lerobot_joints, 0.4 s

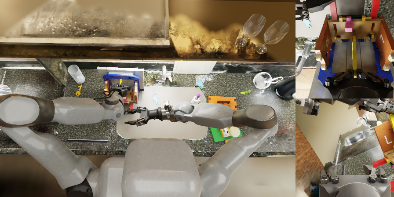R joints 32 39 -102 114 93 14 -30, 310 96 168, -8 97 -21, 91 -1 -42, 69. L joints 100 63 -62 -132 25 19 45, 485 131 223, 71 -3 -71, 4 100 0, 8. Camera 50 -5 1217, 33 -1 -94, 1 -100 1
{"right_j1.pos": 32.3, "right_j2.pos": 39.1, "right_j3.pos": -101.9, "right_j4.pos": 114.3, "right_j5.pos": 92.8, "right_j6.pos": 13.5, "right_j7.pos": -30.5, "right_grip.pos": 77, "left_j1.pos": 99.7, "left_j2.pos": 62.8, "left_j3.pos": -62.5, "left_j4.pos": -131.9, "left_j5.pos": 25.0, "left_j6.pos": 18.6, "left_j7.pos": 45.4, "left_grip.pos": 9}

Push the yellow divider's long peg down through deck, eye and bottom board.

{"right_j1.pos": 32.3, "right_j2.pos": 39.1, "right_j3.pos": -101.9, "right_j4.pos": 114.3, "right_j5.pos": 92.8, "right_j6.pos": 13.5, "right_j7.pos": -30.5, "right_grip.pos": 77, "left_j1.pos": 100.9, "left_j2.pos": 63.3, "left_j3.pos": -62.0, "left_j4.pos": -131.9, "left_j5.pos": 25.6, "left_j6.pos": 19.6, "left_j7.pos": 45.3, "left_grip.pos": 0}
